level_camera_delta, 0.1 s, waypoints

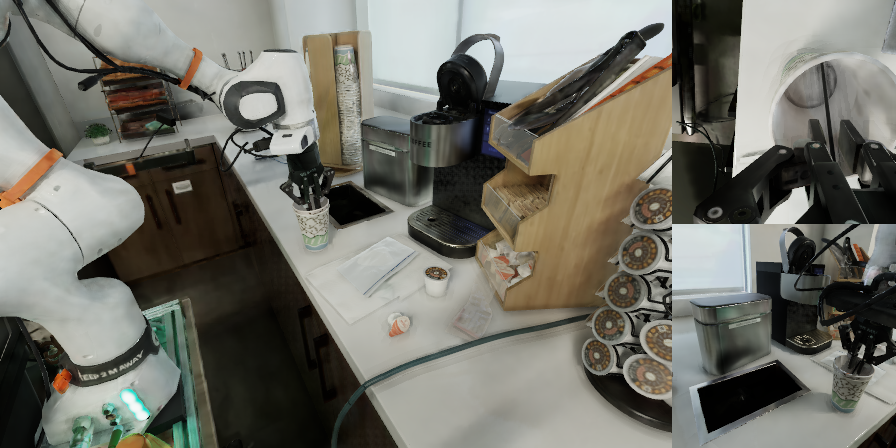R -87 374 737, 5 100 3, 85 -6 52, 20. Camera 487, -5 49 87, 100 9 0

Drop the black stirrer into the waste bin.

R503509503500501498501
